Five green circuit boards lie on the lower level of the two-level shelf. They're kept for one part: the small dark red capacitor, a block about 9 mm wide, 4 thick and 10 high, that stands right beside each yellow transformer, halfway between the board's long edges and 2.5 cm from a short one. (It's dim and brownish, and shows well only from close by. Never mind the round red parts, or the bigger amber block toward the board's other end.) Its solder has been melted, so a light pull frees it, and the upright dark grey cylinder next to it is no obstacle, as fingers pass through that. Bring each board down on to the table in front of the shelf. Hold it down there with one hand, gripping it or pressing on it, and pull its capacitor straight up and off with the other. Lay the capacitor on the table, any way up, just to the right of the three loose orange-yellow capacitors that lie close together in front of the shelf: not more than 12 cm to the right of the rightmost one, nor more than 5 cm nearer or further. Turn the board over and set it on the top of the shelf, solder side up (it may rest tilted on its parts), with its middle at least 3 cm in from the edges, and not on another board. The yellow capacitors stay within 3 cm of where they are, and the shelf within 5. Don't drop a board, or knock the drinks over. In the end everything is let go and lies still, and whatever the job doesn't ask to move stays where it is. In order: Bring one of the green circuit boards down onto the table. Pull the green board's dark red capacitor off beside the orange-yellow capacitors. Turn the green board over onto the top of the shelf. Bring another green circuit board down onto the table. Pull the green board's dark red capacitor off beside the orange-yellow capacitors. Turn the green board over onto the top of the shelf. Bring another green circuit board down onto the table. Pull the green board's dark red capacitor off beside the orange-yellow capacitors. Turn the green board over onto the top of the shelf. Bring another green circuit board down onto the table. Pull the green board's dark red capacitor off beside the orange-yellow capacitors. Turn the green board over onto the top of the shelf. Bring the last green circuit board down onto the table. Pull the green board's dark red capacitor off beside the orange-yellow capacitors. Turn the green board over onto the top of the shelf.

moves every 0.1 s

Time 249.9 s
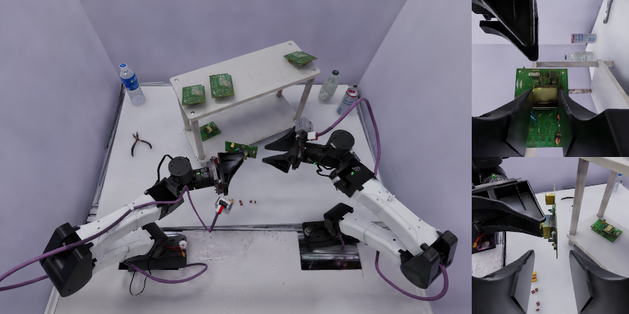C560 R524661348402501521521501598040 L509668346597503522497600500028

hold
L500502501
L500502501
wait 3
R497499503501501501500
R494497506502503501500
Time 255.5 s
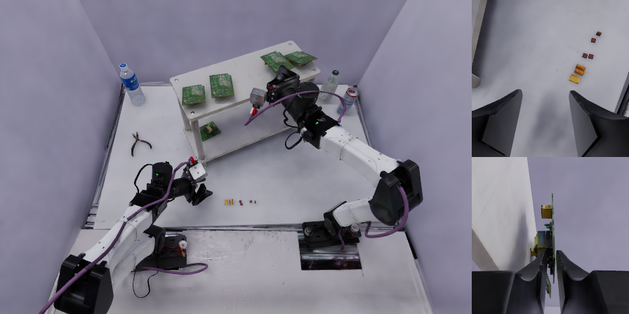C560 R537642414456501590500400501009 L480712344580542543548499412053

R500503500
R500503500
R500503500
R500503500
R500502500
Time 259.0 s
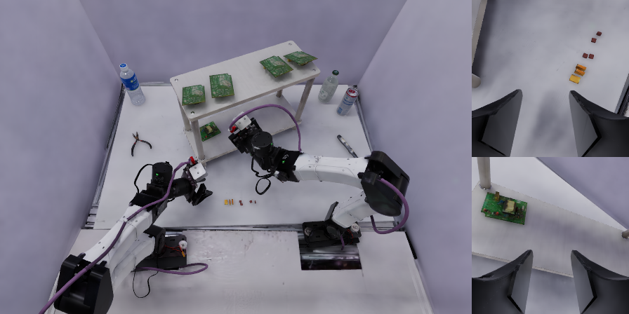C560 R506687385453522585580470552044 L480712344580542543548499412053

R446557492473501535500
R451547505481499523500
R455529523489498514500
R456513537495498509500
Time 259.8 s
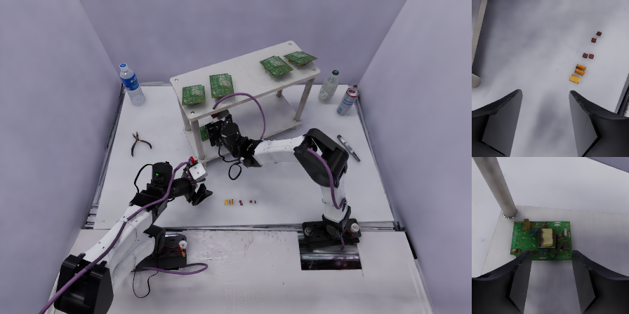C560 R482705403450527582585499552046 L480712344580542543548499412053

R489507509
R493504502
R497505498
R498505497
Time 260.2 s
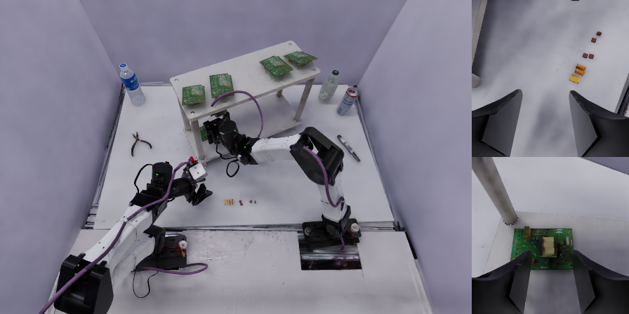C560 R480705405449527582585500553046 L480712344580542543548499412053

R498505497
R498505497
R499505497
R499505498
R500505498
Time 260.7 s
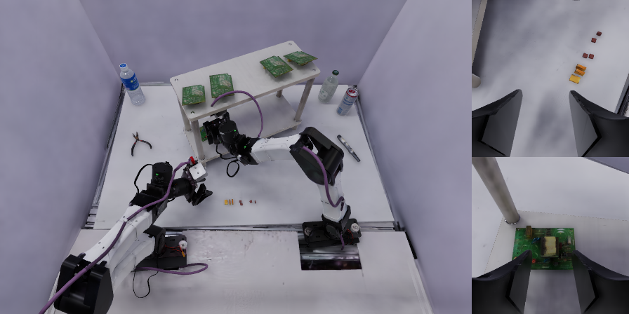C560 R480706405448527581584500554046 L480712344580542543548499412053

R500504499
R500503499
hold
hold
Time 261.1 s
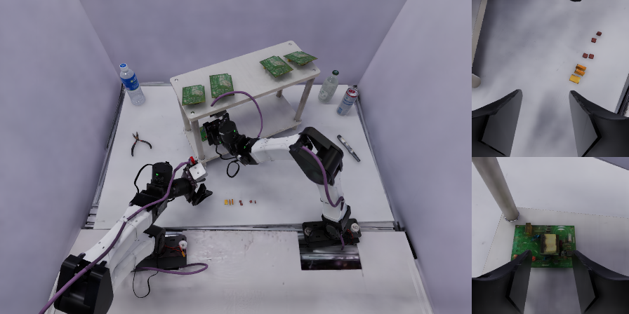C560 R480707404448528581584499554046 L480712344580542543548499412053

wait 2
R498501502
R496503504
R492508508
R490513512
R492513511
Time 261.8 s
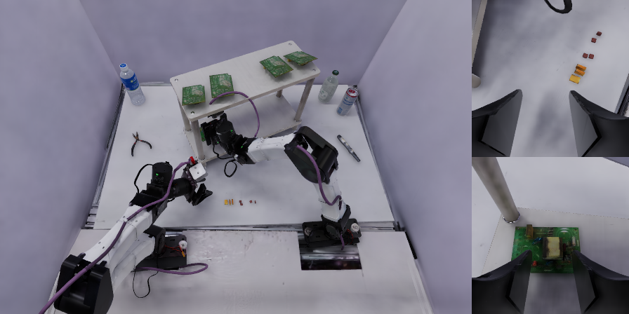C560 R477710406449530580584499554046 L480712344580542543548499412053

R495511511
R498502508
R498494507502501503500
R499489506503501504500
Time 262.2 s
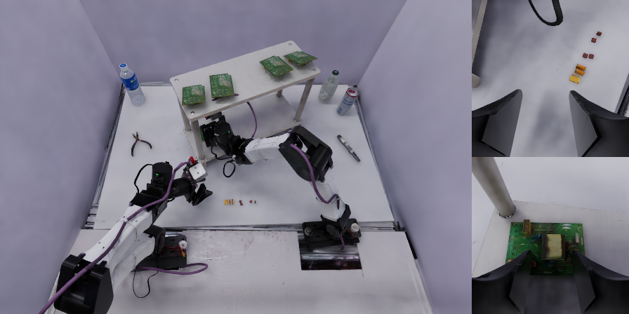C560 R477714407449532580584498554046 L480712344580542543548499412053

R499489505503501504500
R499491505503501503500
R500491505502501503500
R500492504502500503500
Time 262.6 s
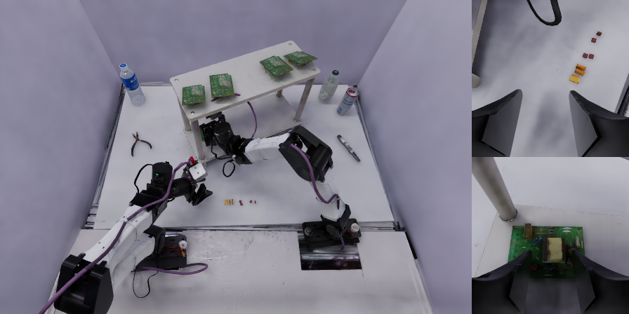C560 R476713408449530580584499554046 L480712344580542543548499412053

R500494504
R500495502
R500498500
hold
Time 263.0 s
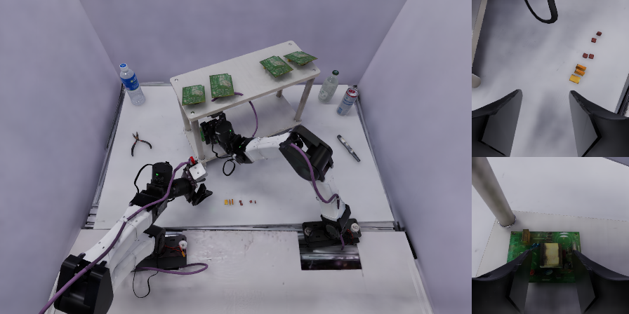C560 R477712409449528581584500554046 L480712344580542543548499412053

hold
hold
hold
hold
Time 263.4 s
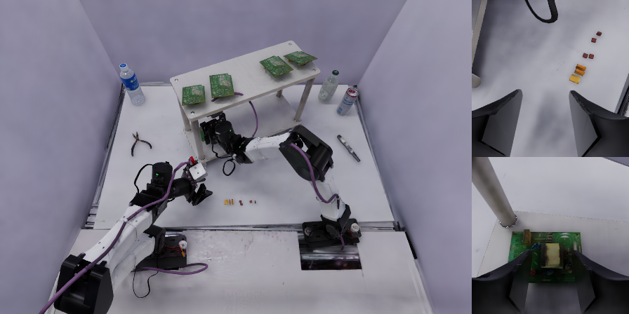C560 R476712409448528581584500554046 L480712344580542543548499412053

R501501499500500499467
R501501499500500499467
R501501499500500499475
R501501499500500500488
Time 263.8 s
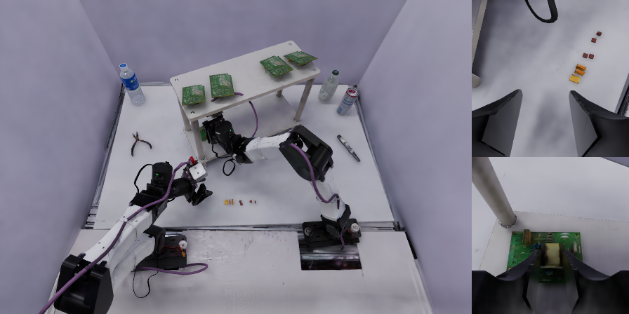C560 R476712409448528581584500554025 L480712344580542543548499412053

R501501499500501500488
R501501499499501500487
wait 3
R501502499
R502499498499500498490
R502496498
R503488498
R503480498499501499490
R508474491500501500490
R512470484502502502490
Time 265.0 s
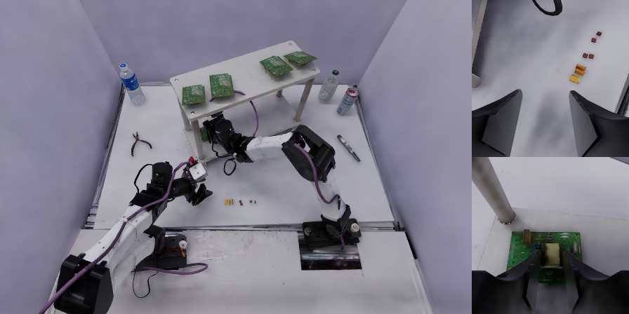C560 R478711408449530581584499554025 L480712344580542543548499412053

R521470472503503504490
R529475463503505504490
R533480453503507504490
R535481449503510505490
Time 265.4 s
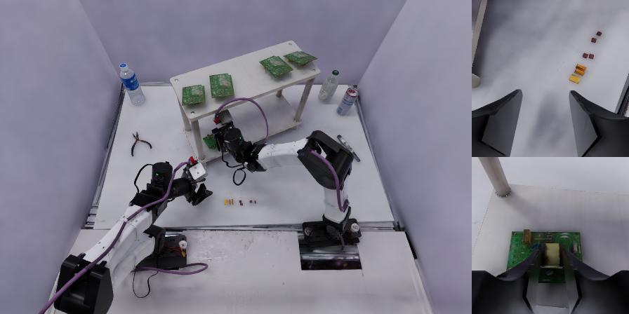C560 R489709395453533582586496551025 L480712344580542543548499412053

R540481447504514507490
R544481447504517508490
R544488447504521509490
R542497448504525510490
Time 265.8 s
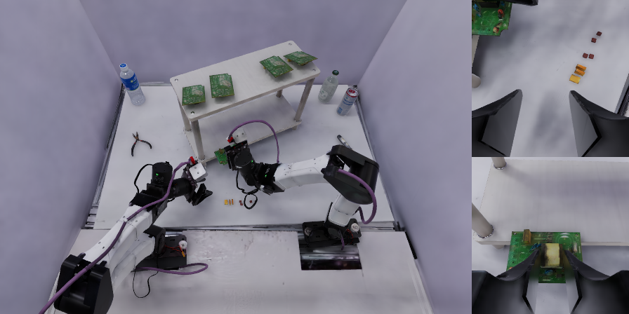C560 R500706376461529587591498541025 L480712344580542543548499412053

R532518451503526508490
R526538453502527505490
R517545466501522502490
R511549476501516499490
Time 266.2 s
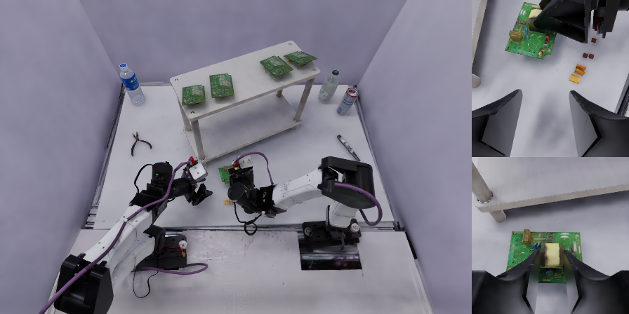C560 R504716360474528593596501526025 L480712344580542543548499412053

R508538490502510499490
R503526498502506501490
R503516502503505500490
R503512501503503500490
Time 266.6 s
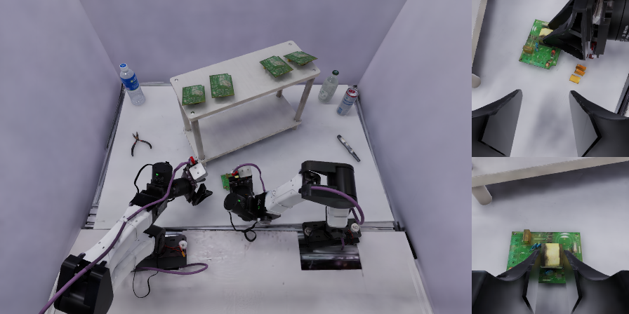C560 R505725359479529593598500522025 L480712344580542543548499412053

R504508501503503499490
R505505500502503499490
R505503500502503498490
R506503500502503498490
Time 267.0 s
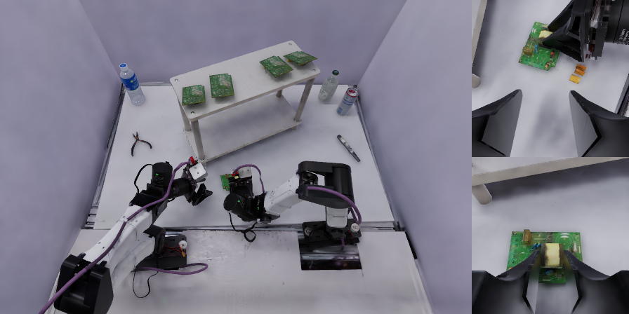C560 R505726359479528594598501522025 L480712344580542543548499412053

R506503500503503497490
R506503500503503497490
R505503500502502497490
R504503500
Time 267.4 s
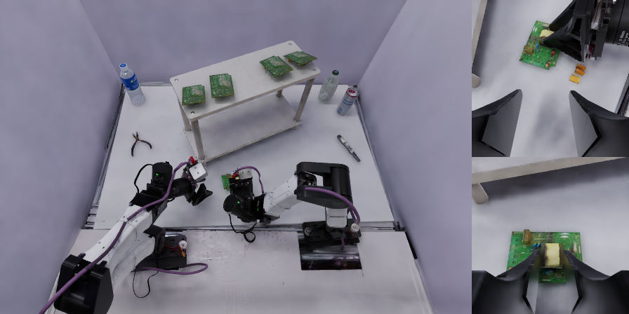C560 R506726359481527594598500520025 L480712344580542543548499412053

R502501501
hold
hold
hold
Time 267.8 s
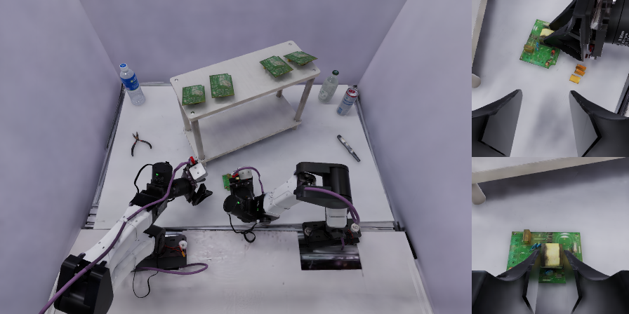C560 R506727359482527595598499519025 L480712344580542543548499412053

hold
hold
R500500500500500500530
R500500500500500500530
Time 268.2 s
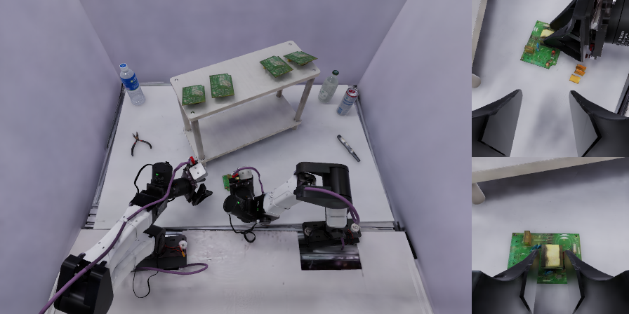C560 R506727359482527595598498519041 L480712344580542543548499412053

R501500500500500499526
R502500499499500498500
R497490499499497498500
R492479498499495499500
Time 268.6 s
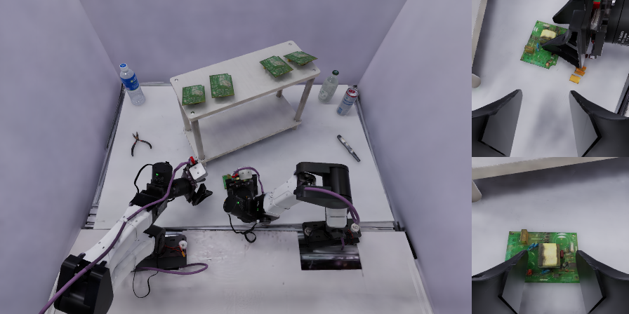C560 R507727359483527595598497519054 L480712344580542543548499412053

R482465496500482504500
R473453494501470509500
R476458490503454510490
R480467487506442509490
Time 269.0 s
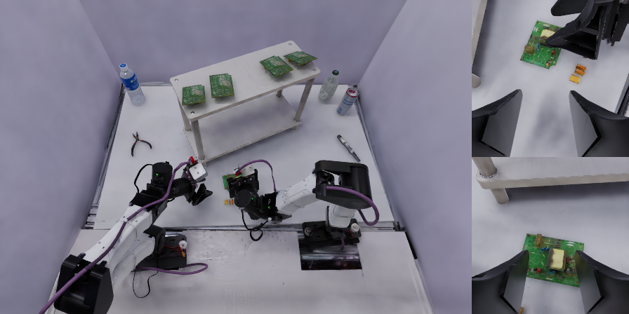C560 R505719357465527590593499536052 L480712344580542543548499412053

R488480484506435507486
R489482478506431507493
R490480473505429509488 L500500501
R494480468505427510492
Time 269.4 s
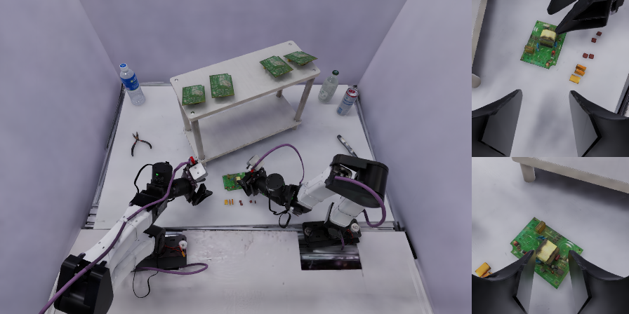C560 R509722358426530560563501577035 L480712344580542543548499412053

R502483469504427511487 L503496505503500499500
R510485471503427511492 L505491508506501498500
R513485477504431511489 L522491517508506497500
R515488483504434511493 L537494523509512497500
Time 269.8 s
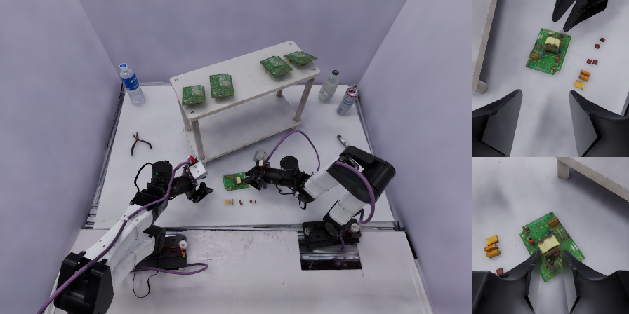C560 R512722358408528526528505596021 L482711346581540543546502411053

R510489490504444511495 L558506528505519498500
R505490494505453510500 L571507534505524498500
R501494489505464509500 L566499535507522496500
R496498482504473508500 L555496529507519495500
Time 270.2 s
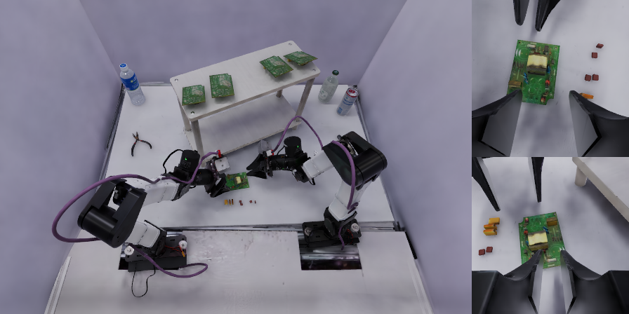C560 R514722363403523496497503600019 L499722353585547523528495404053

R494502482503481507500 L536489518509513494500
R493503489503487506500 L523493510507509495500
R491503493504490506500 L516500504505507496500
R490502496505491507500 L515503503504506496500
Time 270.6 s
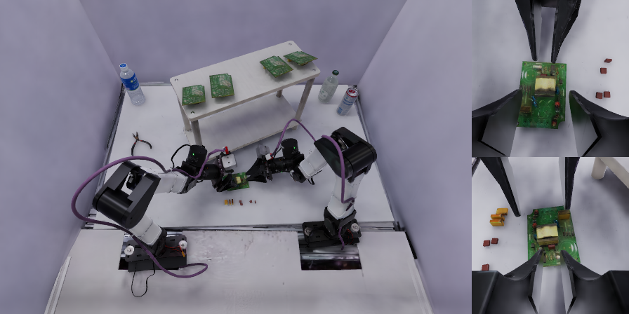C560 R513727361403523489491506599019 L504723357587544520523499403053

R490500496504491506500 L515508503503505496500
R491498496504492506500 L515511503503505497500
R493491496504492506500 L513509502502504497500
R494491495504492506500 L510507500500504498500
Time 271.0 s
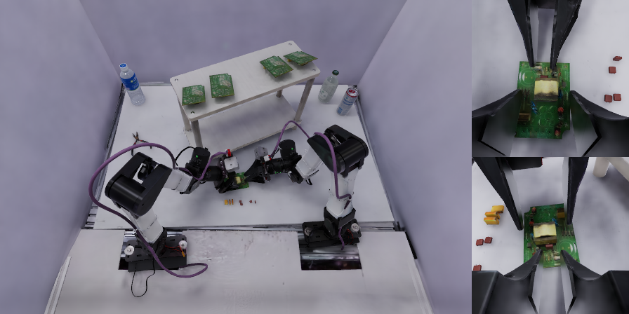C560 R512729361403522488489505599019 L505729358588544519522499402053

R495491494503493505500 L508500500501504498500
R495491494503493505500 L508497499501504498500
R496491494502493505500 L508495498501504498500
R496491494502493505500 L509495498501504498500
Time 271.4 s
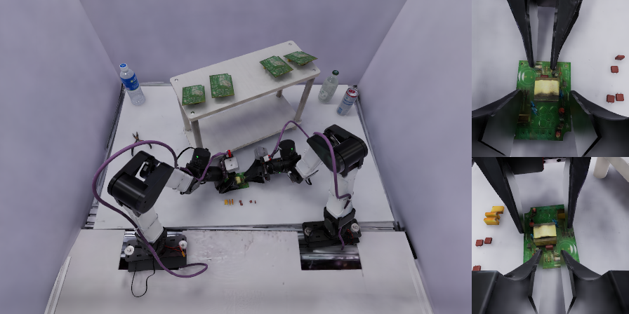C560 R512729361403522487488505599019 L505730358588544519522499402053

R496491494502493504500 L508495498501504498500
R497492495502494504500 L508495498501504498500
R499495496501496502500 L507495499501503498500
R500497497 L506495500501502498500
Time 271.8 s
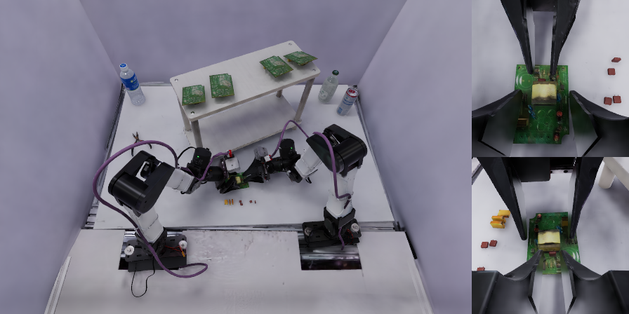C560 R511727360403518483483503598019 L507729358588543517520499402053

L503497501
L501499501
hold
hold
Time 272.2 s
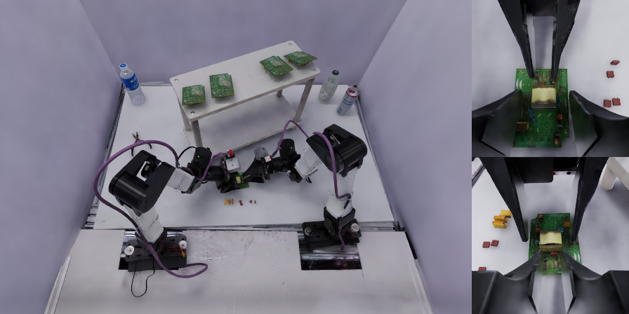C560 R511727360403518482482502598019 L508729358589542517519499402053

hold
hold
R500501500500500500500 L500500500500500500460
R500502500 L500500500500500500460
R499505501501499501500 L500500500500500500470
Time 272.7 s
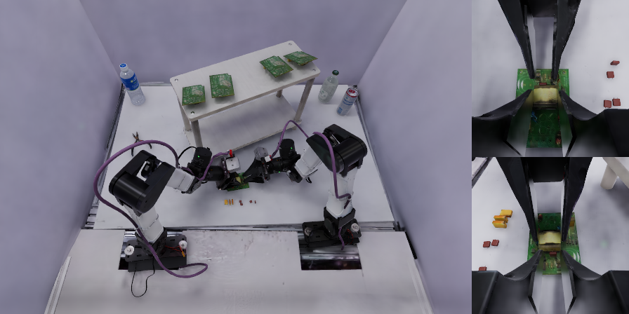C560 R511727360403518482482503598019 L508729358589542517519499402027

R499509501501498500500 L500500500499500500486
R498510501 L500500500500500500485
R498511501 L500500500500500500485
R497508499
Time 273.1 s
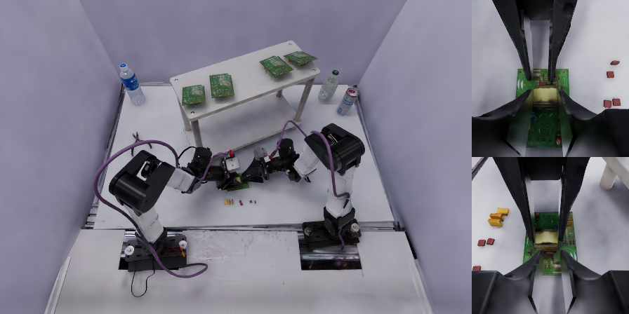C560 R510729360404518481481501598019 L508729358589542517519499402028

R495506498
R494503497
R495504497
R497504499
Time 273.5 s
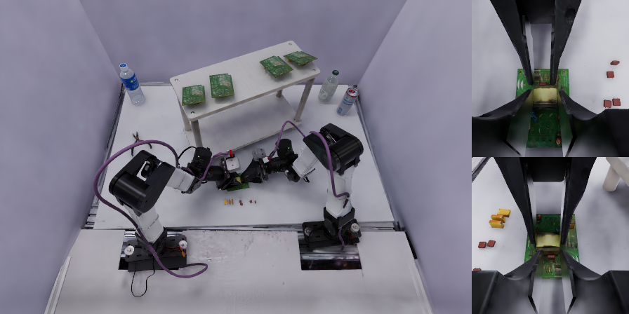C560 R509729360404518480480501598019 L508729358589542517519499402028

R498504499
R498504499
R498504499
R498504499
R498504499
R498504499
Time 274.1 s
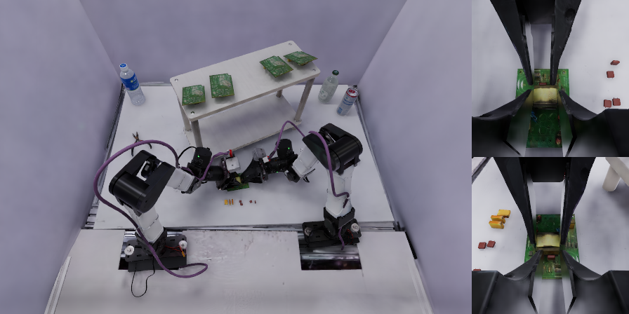C560 R509729360404518480480501598019 L508729358589542517519499402028

R498504499
R498504499
R498504499
R498504499
R498504499
R498504499
R498504499
R499504500
R499505499
R499505499
R500506499
R500506499
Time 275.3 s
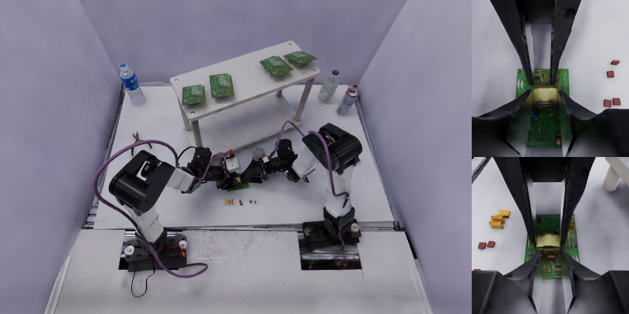C560 R509729360404518480480502598019 L507729358589542517519499402028

R500506499
R500506499
R500506499
R500506499
R500506499
R500506499
R500506499
R500506499
R500506499
R500506499
R500506499
R500506499
R500506499
R501505498499500498500
R503505498498500498500
R506502497498500498500
R508499497497499498500
R511496498497499498500
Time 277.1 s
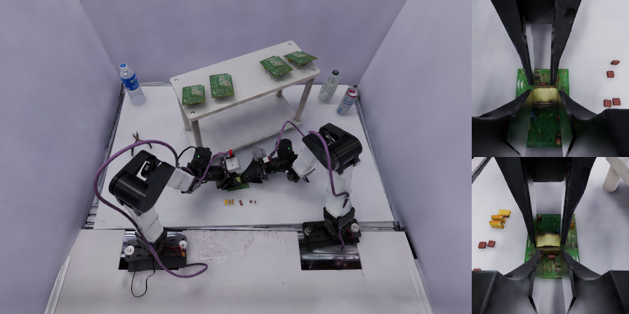C560 R509729359404518479479502598019 L507729358589542517519499402028

R514492498497499498500
R514487500
R514484503
R513487504500501500500
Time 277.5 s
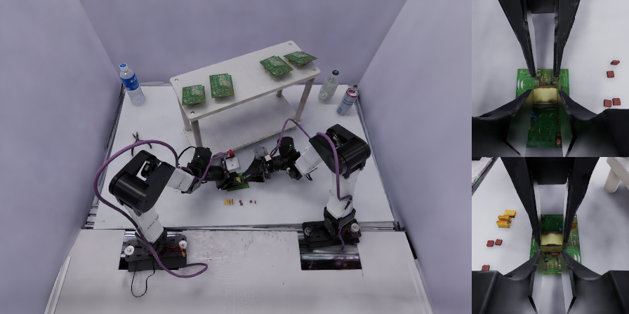C560 R511726359404519479479503598019 L507729358589542517519499402028

R510489504
R508493503
R507495503
R506496503
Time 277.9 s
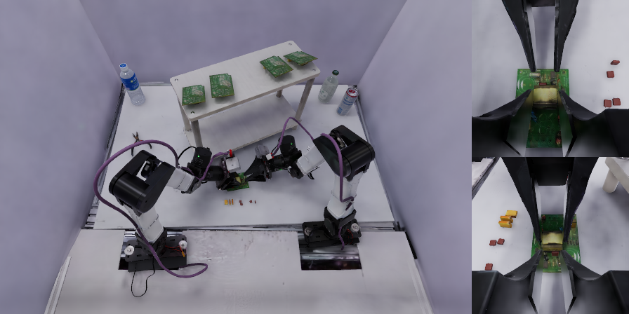C560 R512725359404519479479503598019 L507729358589542517519499402028

R506495503
R506494504
R506494504
R505495503
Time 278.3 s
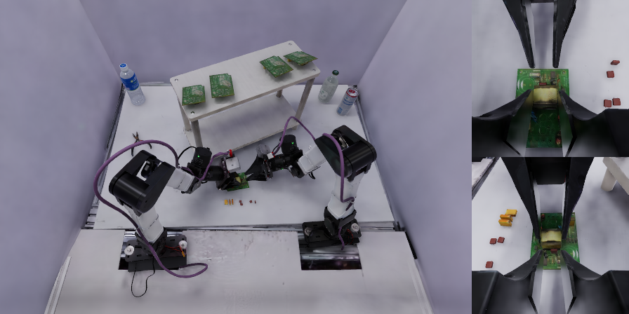C560 R513724360404519479480503598019 L507729358589542517519499402028

R502497501
hold
hold
hold
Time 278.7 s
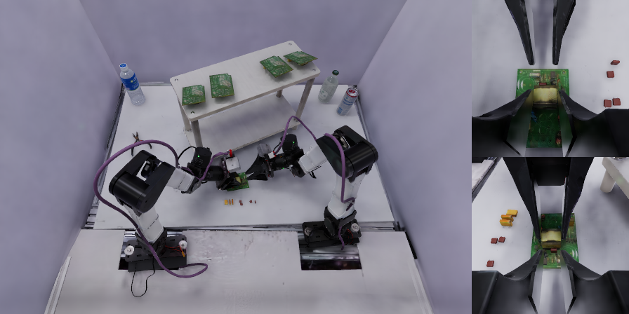C560 R514724360404519479479503598019 L507729358589542517519499402028

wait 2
R499500502501501501500
R497500503
R495503503502501501500
R494506503
R492511501
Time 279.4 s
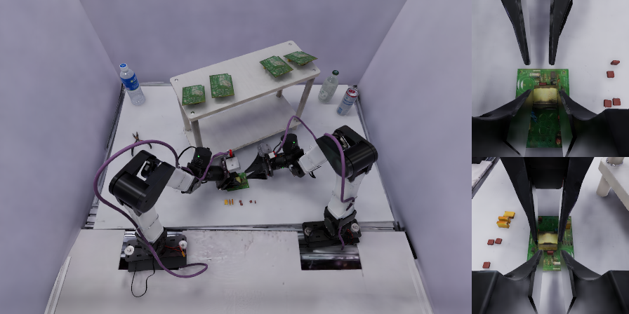C560 R513723361404517480479500598019 L507729358589542517519499402028

R492515500
R493515498
R494514498498502498500
R495510499498502498500
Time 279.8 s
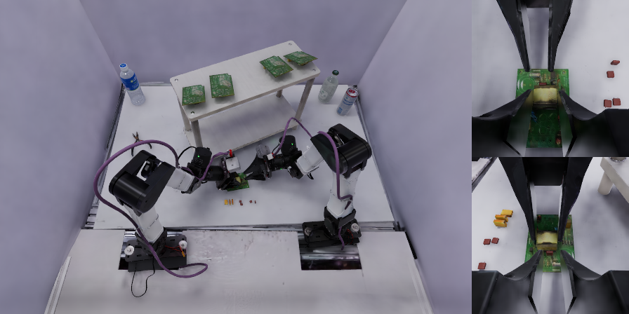C560 R512725361404517479479500598019 L507729358589542517519499402028

R496509499498502498500
R497509498498502498500
R497509498
R497509498498501498500
